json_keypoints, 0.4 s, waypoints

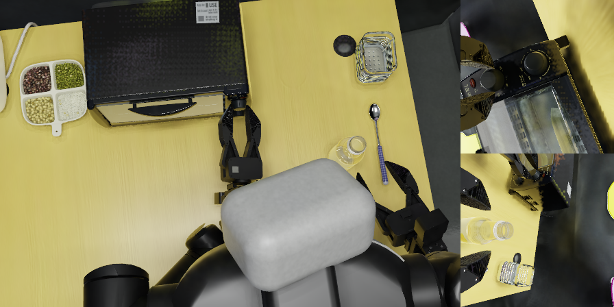R 215 -242 212, 88 23 -42, 26 -97 0, 59. L 395 14 140, 100 -9 -1, 9 94 34, 34. Camera 82 71 1339, 18 -2 -98, -12 -99 0
{"right": {"points": [110.2, -270.0, 263.2, 204.9, -203.6, 212.4, 225.5, -280.1, 212.6]}, "left": {"points": [275.3, 24.1, 142.0, 397.1, 39.0, 149.4, 392.5, -11.4, 131.1]}}

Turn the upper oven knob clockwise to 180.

{"right": {"points": [109.6, -270.2, 262.3, 204.6, -203.5, 212.0, 225.2, -280.5, 212.2]}, "left": {"points": [275.8, 25.1, 141.5, 396.1, 21.8, 146.0, 394.5, 6.6, 133.1]}}
